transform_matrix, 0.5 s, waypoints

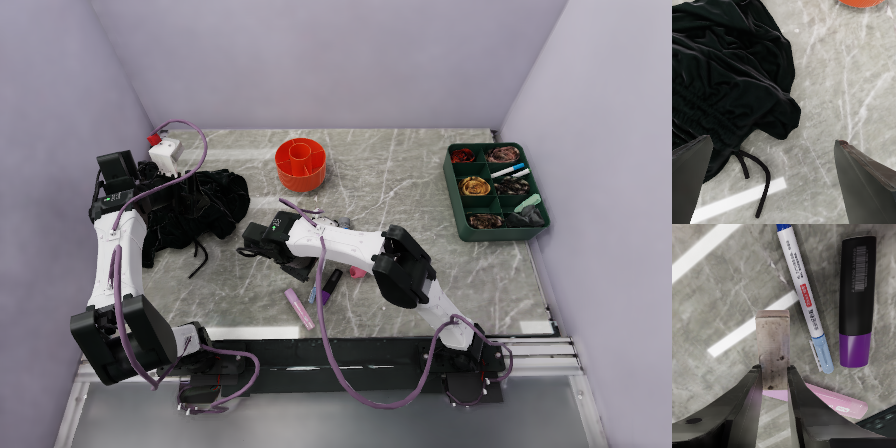R 204 71 68, 32 -24 -91, -56 -83 3, 20. L 332 335 217, 73 -33 -60, -32 -94 12, 86. Camera -175 11 956, 50 -2 -86, -1 -100 2
right matrix: 0.766 -0.556 0.323 0.204 -0.500 -0.831 -0.244 0.071 0.404 0.025 -0.915 0.068; gripper: 0.020
left matrix: 0.601 -0.323 0.731 0.332 -0.103 -0.938 -0.330 0.335 0.792 0.123 -0.597 0.217; gripper: 0.086

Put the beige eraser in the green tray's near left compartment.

right matrix: 0.549 -0.818 0.172 0.277 -0.778 -0.576 -0.252 -0.106 0.305 0.004 -0.952 0.121; gripper: 0.000
left matrix: 0.601 -0.324 0.731 0.332 -0.104 -0.938 -0.331 0.334 0.793 0.123 -0.597 0.217
